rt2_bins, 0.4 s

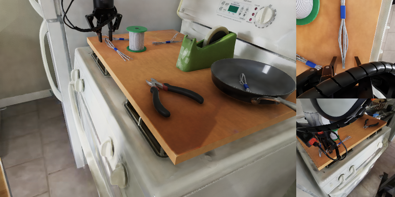R 560 336 84, -2 -1 -100, -99 15 2, 38. Camera 175 -368 336, 55 62 -56, 77 -64 5

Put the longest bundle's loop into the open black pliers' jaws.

0 128 128 128 128 128 128 197
